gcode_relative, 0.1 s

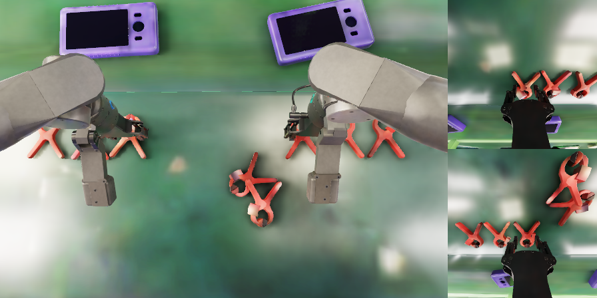R 437 -155 35, -2 -1 -100, 0 100 -1, 47. L 442 191 21, 1 -1 -100, 2 100 -1, 47. Camera 301 -3 696, 17 1 -99, 0 -100 -1

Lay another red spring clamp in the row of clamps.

T1 G91 G1 X-4.6 Y9.4 Z16.5 A0.3 B-0.1 C-0.6 S26.7
T2 G91 G1 X0.0 Y0.0 Z0.0 A0.0 B0.0 C0.0 S48.2
